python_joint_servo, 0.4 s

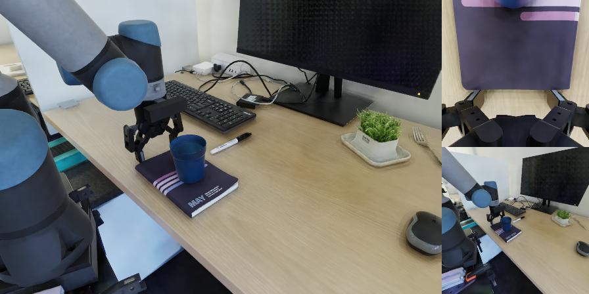R joints -167 -95 152 -147 -90 83, 233 194 12, -1 0 -100, -94 -35 1, 85. Camera 163 -413 407, 31 78 -54, 93 -38 -2
arm.servo_j([-2.907, -1.662, 2.660, -2.561, -1.571, 1.444])
arm.gripper.move(0.085)

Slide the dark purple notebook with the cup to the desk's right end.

arm.servo_j([-3.013, -1.701, 2.685, -2.550, -1.574, 1.303])
